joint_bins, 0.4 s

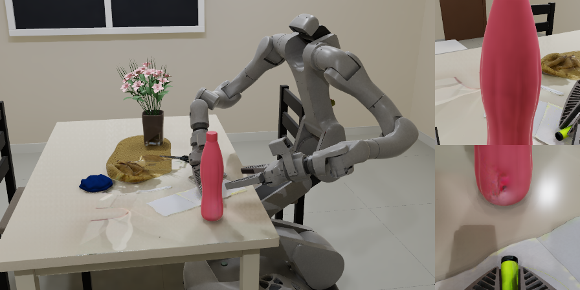R joints -42 -36 -49 -118 21 -56 36, 439 115 25, 15 69 -71, 97 -22 0, 15. L joints 111 32 -45 -118 -31 18 -65, 405 324 162, 67 -66 -34, -70 -72 0, 119. Camera 964 1689 811, -32 -88 -34, -94 34 0

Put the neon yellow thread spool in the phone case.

132 128 133 118 132 115 130 0 128 128 128 128 128 128 128 255
